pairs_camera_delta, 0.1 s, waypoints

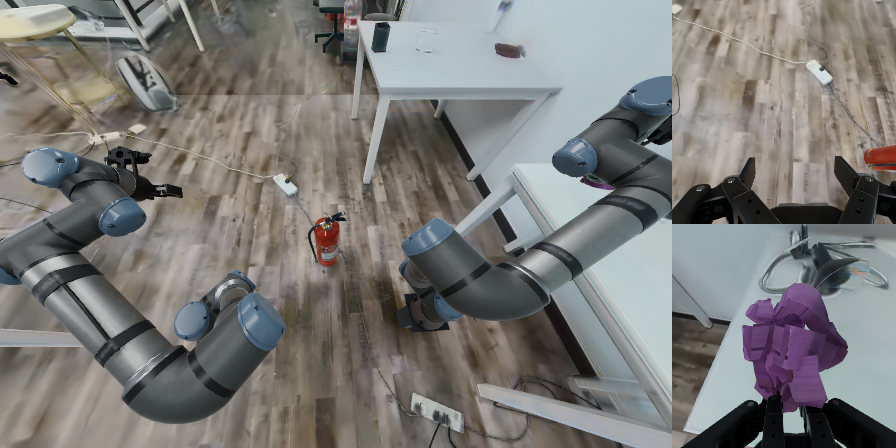R 764 -147 628, 53 31 79, 25 83 -49, 19. L -570 -95 693, -10 4 99, 99 -7 10, 88. Camera 1287, 3 -52 -86

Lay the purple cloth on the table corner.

R: position x=+8 y=+6 z=-4 rotation rx=-0.3 ry=+0.1 rz=+0.6 grip=-19
